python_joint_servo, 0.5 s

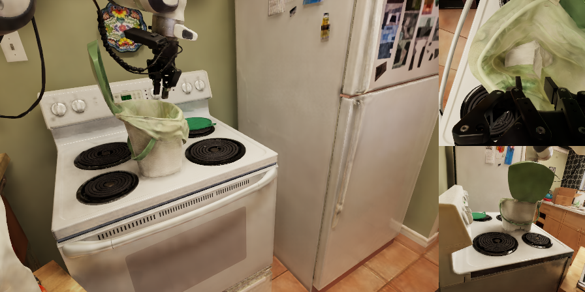R joints -15 5 25 -92 11 92 14, 542 155 275, -15 21 -97, 10 98 20, 38. Camera 5 -461 457, 73 54 -43, 57 -82 -5
arm.servo_j([-0.256, 0.079, 0.443, -1.613, 0.194, 1.606, 0.245])
arm.gripper.move(0.038)

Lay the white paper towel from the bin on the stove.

arm.servo_j([-0.136, 0.366, 0.461, -1.260, 0.065, 1.398, 0.512])
